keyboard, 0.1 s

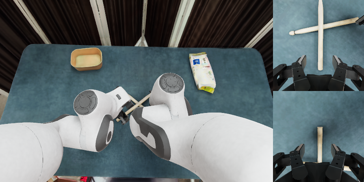R 91 751 200, -3 100 2, -65 0 -76, 58. L -62 746 195, 22 96 18, 60 1 -80, 57. Camera 837, 1 93 37, 100 -1 0

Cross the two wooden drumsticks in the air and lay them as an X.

R> d2 r7 s2 z2 L> a3 r6 s2 z3
